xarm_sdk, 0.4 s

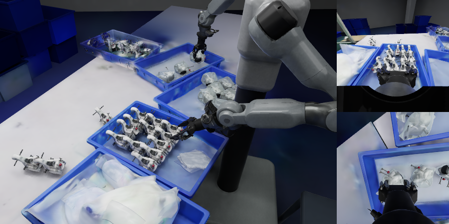R 349 -665 75, 12 -8 -99, 61 80 1, 64. L 286 223 150, 78 -11 -61, -15 -99 -1, 89. Camera 90 1039 923, 21 -76 -62, -96 -28 1
right.set_servo_cartesian([348.7, -665.3, 75.3, 179.5, 8.4, 142.6])
right.set_gripper_position(608)
left.set_servo_cartesian([285.7, 223.1, 149.7, -179.0, -52.2, -9.3])
left.set_gripper_position(850)

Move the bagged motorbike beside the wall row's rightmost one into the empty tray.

right.set_servo_cartesian([346.0, -666.9, 51.2, 180.1, 8.2, 142.9])
right.set_gripper_position(215)
